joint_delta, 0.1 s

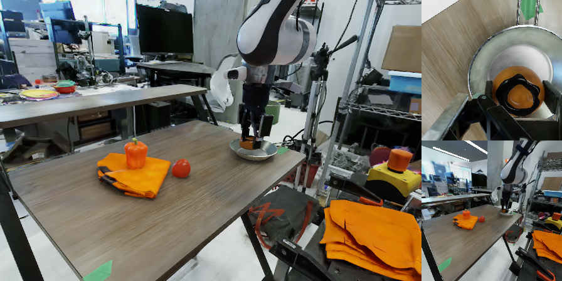R joints -14 39 -1 -108 0 147 -78, 602 -157 36, -2 0 -100, -89 45 2, 63. Camera 257 421 300, 60 -70 -37, -74 -67 6

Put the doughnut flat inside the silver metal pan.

R491492502471505530494460
